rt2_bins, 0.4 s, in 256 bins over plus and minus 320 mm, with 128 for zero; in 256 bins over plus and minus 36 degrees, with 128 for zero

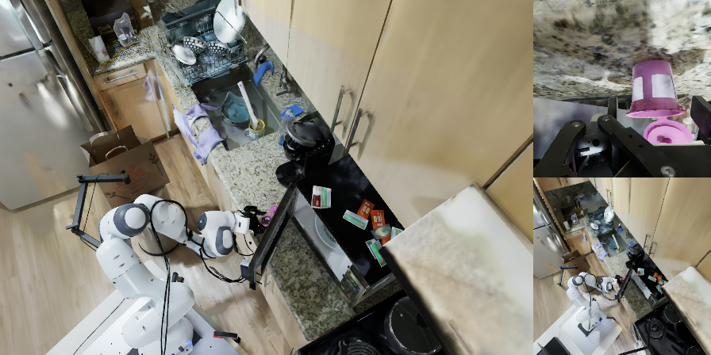R 579 23 40, 72 -37 -59, 46 89 1, 69. Camera -18 -451 1654, 40 33 -85, 66 -75 2

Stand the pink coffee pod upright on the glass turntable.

0 128 128 128 127 129 127 82
